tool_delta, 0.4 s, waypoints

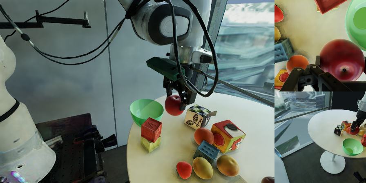R 150 278 412, 1 100 1, -45 -1 90, 72. Camera 429, 1 48 87, 100 -2 0

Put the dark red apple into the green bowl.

R558582494501501483460
